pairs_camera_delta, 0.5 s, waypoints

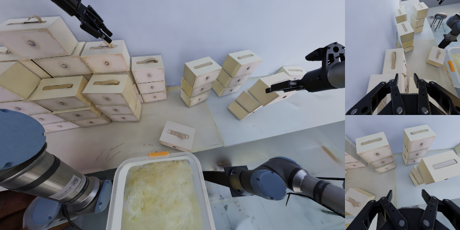R 481 -114 453, -5 1 100, 100 -5 5, 88. L -297 -366 453, 50 26 83, 17 91 -38, 49. Camera 765, 2 -50 -87

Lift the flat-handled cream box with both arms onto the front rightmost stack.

L: position x=+131 y=+158 z=+133 rotation rx=-1.1 ry=+0.5 rz=+14.2 grip=+1
